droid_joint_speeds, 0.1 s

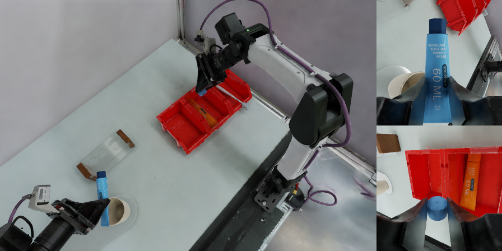R joints -18 106 95 -55 -35 5, 407 -330 176, 49 45 -75, -10 -82 -56, 28. L joints -7 94 65 -18 53 -7, 355 130 172, 33 -84 -43, -52 -55 66, 29. Camera 153 -18 764, 29 -28 -91, -72 -70 -1

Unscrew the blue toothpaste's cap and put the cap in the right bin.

[-0.16, 0.11, 0.19, -0.21, 0.35, -0.39, 1.00, 0.08, -0.07, -0.01, -0.18, -0.19, 0.54, 1.00]
